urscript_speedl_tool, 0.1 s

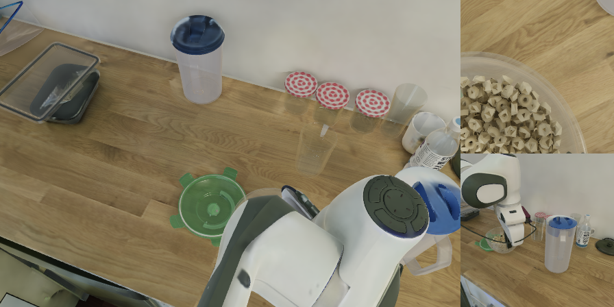R 124 663 199, -11 99 12, 62 16 -77, 5. Camera 806, 0 84 54, 100 0 0

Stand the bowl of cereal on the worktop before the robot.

speedl(in_tool([0.007, 0.050, 0.185, 0.00, 0.00, 0.00]), a=5)
rq_move(255)
